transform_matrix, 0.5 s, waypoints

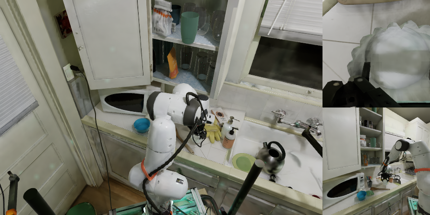R 398 -367 69, 0 -4 -100, 98 22 -1, 71. Camera -440 91 1193, 71 -17 -68, -24 -97 0
matrix: -0.220 0.976 0.002 0.398 0.975 0.220 -0.044 -0.367 -0.043 -0.008 -0.999 0.069; gripper: 0.071

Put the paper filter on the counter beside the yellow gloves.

matrix: -0.214 0.977 0.013 0.404 0.974 0.215 -0.065 -0.374 -0.066 -0.002 -0.998 0.035; gripper: 0.088
